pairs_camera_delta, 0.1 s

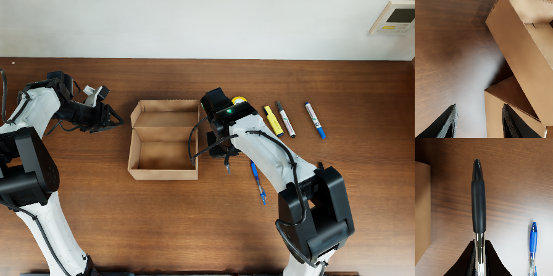R 51 34 806, 0 27 96, 99 -12 4, 9. L -279 -43 865, 63 21 75, 78 -24 -58, 40. Camera 835, 1 -43 -90

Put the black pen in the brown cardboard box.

R: position x=-22 y=-21 z=-38 rotation rx=+3.7 ry=-9.3 rz=-13.3 grip=-9 | L: position x=+11 y=-10 z=+19 rotation rx=+2.0 ry=+10.1 rz=-1.4 grip=+1
